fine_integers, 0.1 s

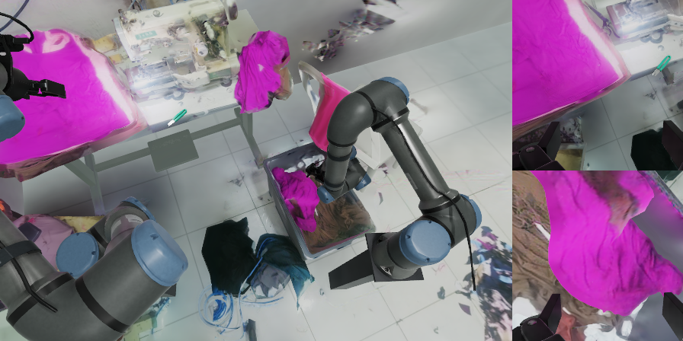R 430 -321 -315, 1 25 -97, 45 86 22, 88. L 371 526 424, 48 0 -88, 0 -100 0, 88. Camera -173 7 1049, 44 -2 -90, -4 -100 1
42989,-32069,-31537,-7119,-29865,-3753,8760,37111,52580,42436,30407,-69,7782,8755

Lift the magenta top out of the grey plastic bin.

42992,-34201,-38073,-4495,-30330,-5020,8760,37111,52581,42437,30408,-69,7783,8757
